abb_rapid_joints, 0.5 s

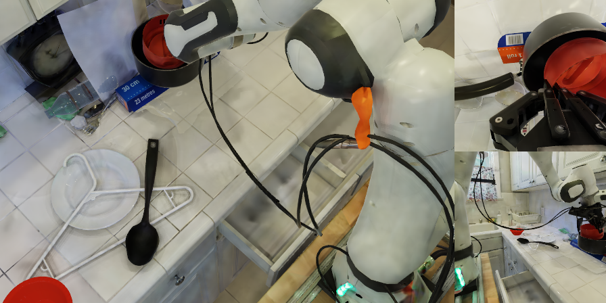R joints -1 19 -10 -123 13 171 -7, 670 -137 178, 46 -9 -88, 20 98 0, 6. Camera 14 410 1077, 33 -35 -87, -73 -69 0
MoveAbsJ [-0.6,18.7,-10.0,-123.1,12.8,171.0,-7.0], vmax, fine, tool0;
g_MoveTo 6.0;

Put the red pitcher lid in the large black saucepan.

MoveAbsJ [-1.4,28.2,-8.9,-117.1,11.7,171.3,-4.6], vmax, fine, tool0;
g_MoveTo 0.0;
